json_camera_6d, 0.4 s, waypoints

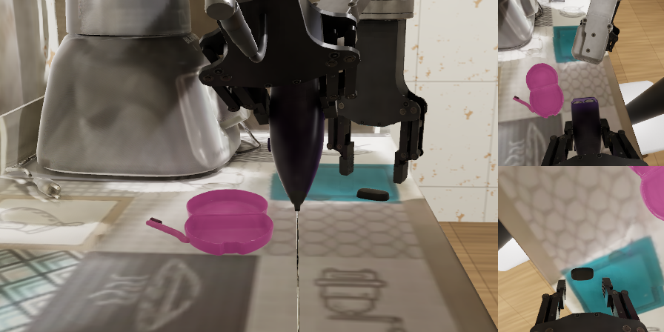R 119 -1 639, 1 96 27, -87 -13 47, 46. L 29 -40 424, 23 41 88, 97 -9 -22, 35. Camera 208, -1 -96 -27
{"right": {"position": [0.119, -0.001, 0.639], "rotation": [-0.484, 0.244, -0.840, -0.875, -0.125, 0.468], "gripper": 0.046}, "left": {"position": [0.029, -0.040, 0.424], "rotation": [0.013, -0.906, 0.422, 0.972, -0.087, -0.217], "gripper": 0.035}}

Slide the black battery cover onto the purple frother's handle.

{"right": {"position": [0.120, 0.019, 0.645], "rotation": [-0.483, 0.249, -0.840, -0.876, -0.126, 0.466], "gripper": 0.042}, "left": {"position": [0.030, -0.040, 0.423], "rotation": [0.014, -0.906, 0.422, 0.972, -0.086, -0.218], "gripper": 0.000}}
